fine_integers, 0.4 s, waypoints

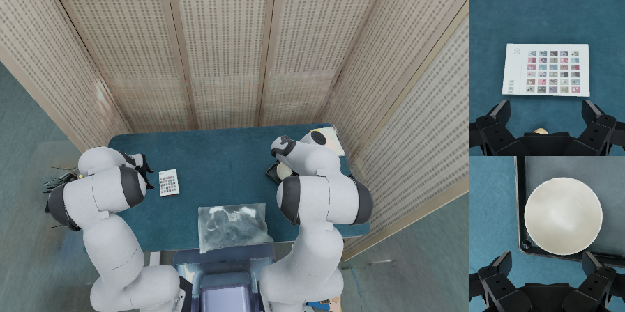R 532 -323 124, 14 21 -97, -71 -66 -25, 85. L 517 354 79, 9 -43 -90, -98 -21 0, 85. Camera -80 -40 1192, 55 -2 -84, -4 -100 0
53207,-32282,12449,-26523,11408,-729,8480,51716,35415,7908,21888,-17613,5077,8494

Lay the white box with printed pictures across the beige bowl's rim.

52061,-18666,13985,-25793,13350,668,8498,51646,35335,8073,21898,-17610,5129,8493
